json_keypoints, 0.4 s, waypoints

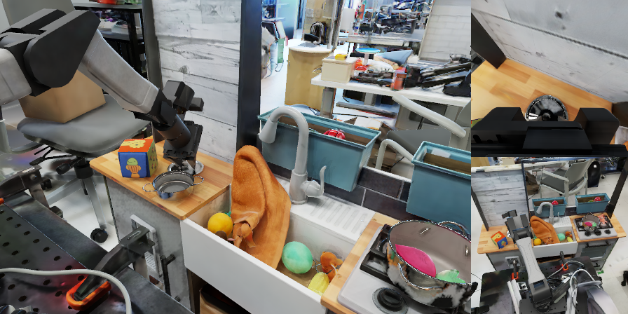R 603 168 177, 61 30 -73, 44 -90 0, 35. Camera 117 -406 599, 68 56 -47, 64 -77 0
{"arm": {"points": [529.4, 131.5, 264.3, 591.0, 192.2, 176.7, 615.1, 142.9, 176.8]}}

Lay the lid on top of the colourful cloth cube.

{"arm": {"points": [529.1, 139.7, 264.6, 591.5, 201.6, 178.5, 615.7, 152.6, 178.2]}}
